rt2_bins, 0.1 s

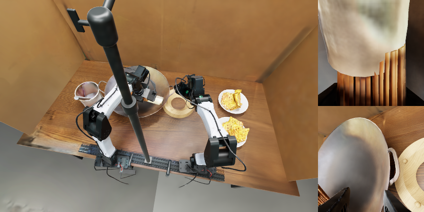R 394 -119 264, 67 49 -56, 3 -77 -64, 34. L 361 95 219, 35 -5 -94, -91 24 -35, 54. Camera -164 -45 984, 51 3 -86, 6 -100 0

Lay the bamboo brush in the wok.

0 128 128 128 128 128 128 168 133 131 125 128 129 128 218
